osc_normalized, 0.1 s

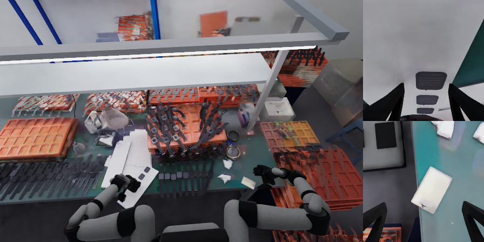R 331 -437 102, 4 49 -87, 100 -8 0, 89. L 380 316 22, 32 -19 -93, 56 83 2, 52. Camera -47 31 1179, 63 -3 -78, -6 -100 -1

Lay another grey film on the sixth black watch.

[0.000, 0.000, 0.000, 0.000, 0.000, 0.000, -0.98, 0.007, 0.000, -0.014, 0.000, 0.000, 0.000, -0.05]
